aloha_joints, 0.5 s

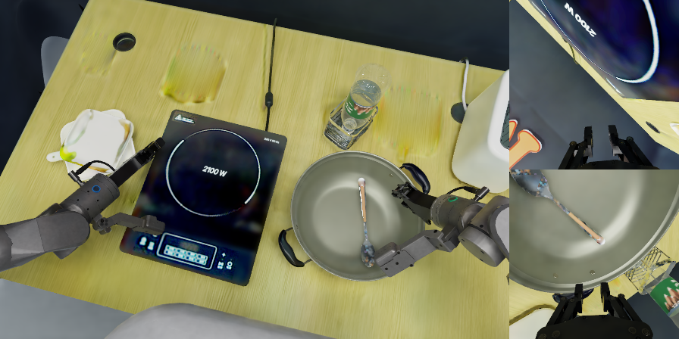R joints 21 56 -36 -112 -49 -19 62, 421 -204 135, 40 23 -88, 38 83 40, 22. L joints -38 85 94 -115 51 31 9, 410 302 135, 87 -26 -41, -16 65 -75, 21. Camera 131 21 884, 34 9 -93, 25 -97 0
[-0.661, 1.476, 1.640, -1.998, 0.889, 0.540, 0.159, 0.29, 0.367, 0.973, -0.633, -1.961, -0.847, -0.336, 1.083, 0.31]

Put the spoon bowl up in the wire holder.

[-0.623, 1.592, 1.662, -1.982, 0.548, 0.431, 0.302, 0.28, 0.410, 0.974, -0.829, -2.018, -1.113, -0.504, 1.036, 0.31]
